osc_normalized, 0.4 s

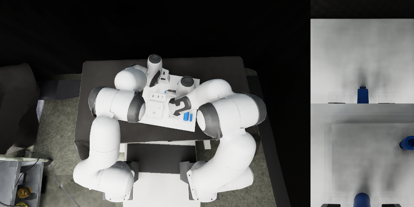R 459 -134 45, 0 0 -100, -18 -98 0, 36. L 598 36 33, -2 1 -100, -18 -98 -1, 29. Camera 48 29 1173, 32 0 -95, 0 -100 0

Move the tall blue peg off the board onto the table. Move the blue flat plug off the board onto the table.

[-0.002, 0.000, 0.003, 0.000, 0.000, 0.000, 0.07, 0.001, -0.002, 0.001, 0.000, 0.000, 0.000, 0.24]
